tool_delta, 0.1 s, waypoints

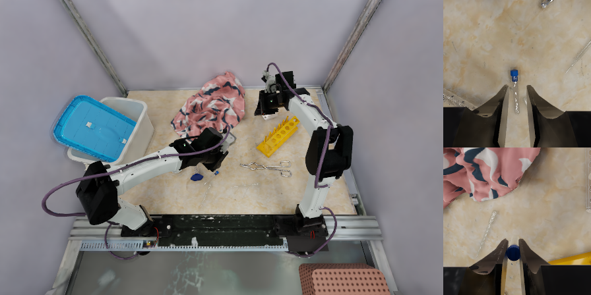R 141 716 577, -48 72 50, 87 35 33, 11. L -43 755 344, 44 82 35, 66 -4 -75, 20. Camera 859, -3 87 48, 100 3 0

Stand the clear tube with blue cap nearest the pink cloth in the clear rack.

R548583494476516481489 L470498519505491495500
